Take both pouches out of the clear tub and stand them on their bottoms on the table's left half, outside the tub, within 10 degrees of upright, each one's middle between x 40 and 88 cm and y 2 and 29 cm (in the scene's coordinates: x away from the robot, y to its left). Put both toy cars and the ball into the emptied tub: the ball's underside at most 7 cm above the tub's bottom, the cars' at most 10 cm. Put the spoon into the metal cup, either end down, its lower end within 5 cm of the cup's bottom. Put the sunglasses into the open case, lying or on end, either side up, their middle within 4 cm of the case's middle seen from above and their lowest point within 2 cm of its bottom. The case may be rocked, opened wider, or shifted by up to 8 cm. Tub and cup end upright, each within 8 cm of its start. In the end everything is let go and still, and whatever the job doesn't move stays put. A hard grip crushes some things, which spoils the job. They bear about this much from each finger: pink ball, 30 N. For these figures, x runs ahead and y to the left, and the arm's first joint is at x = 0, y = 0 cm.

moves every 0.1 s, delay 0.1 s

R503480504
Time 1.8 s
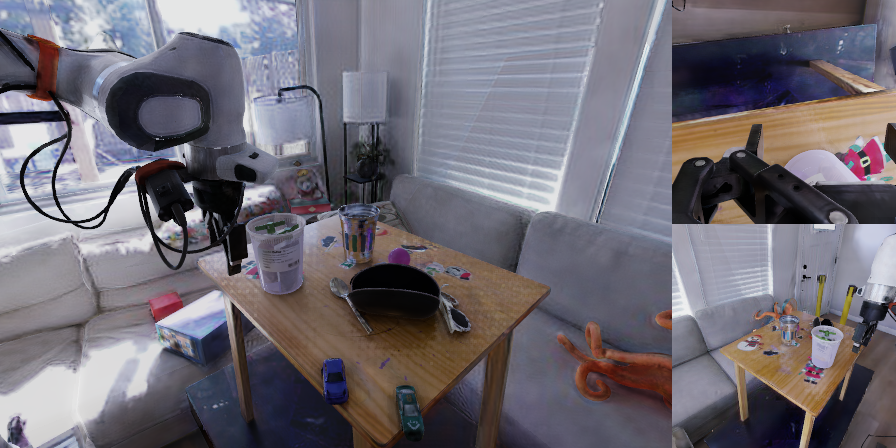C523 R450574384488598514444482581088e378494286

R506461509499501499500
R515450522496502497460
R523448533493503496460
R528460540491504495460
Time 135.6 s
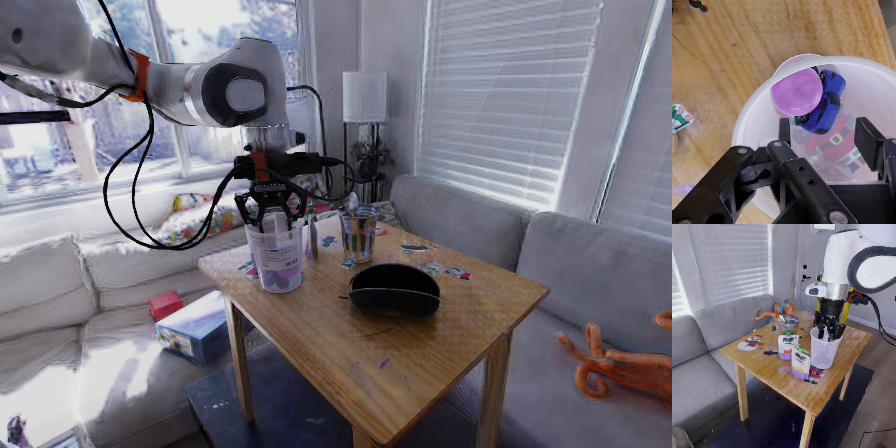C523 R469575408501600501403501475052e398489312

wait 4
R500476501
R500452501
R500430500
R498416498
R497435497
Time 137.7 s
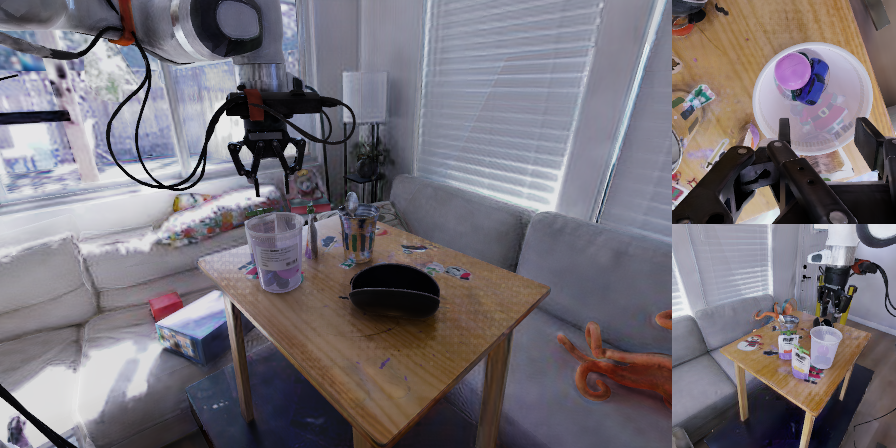C523 R469551408500600500403500475052e398489312

hold
hold
hold
hold
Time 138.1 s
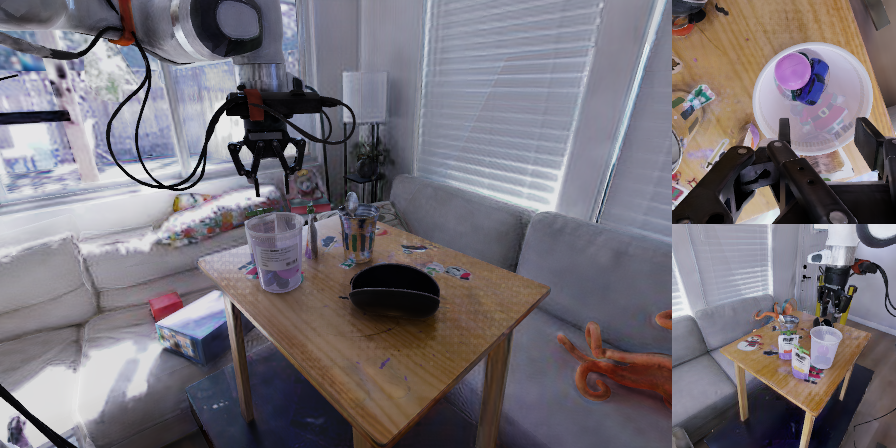C523 R469551408500600500403500475052e398489312

hold
hold
hold
hold
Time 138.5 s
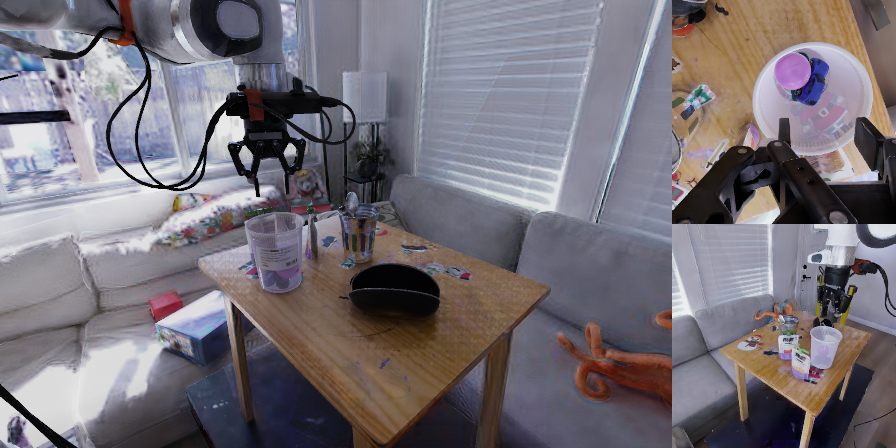C523 R469551408500600500403500475052e398489312

hold
hold
hold
hold
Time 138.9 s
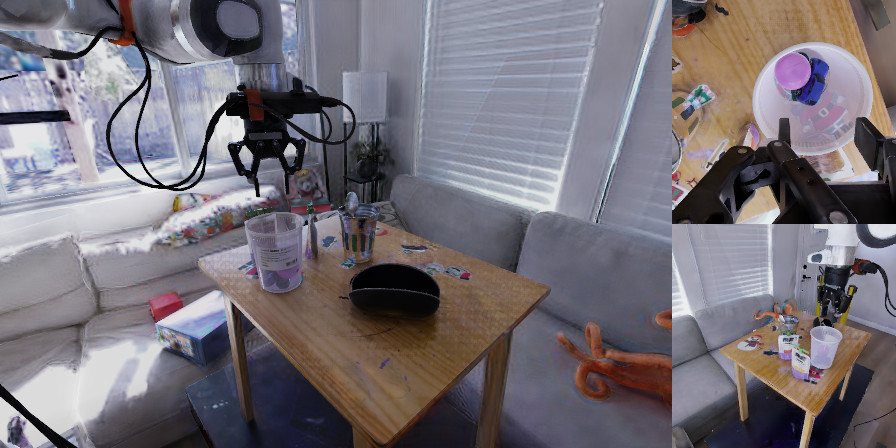C523 R469551408500600500403500475052e398489312

done
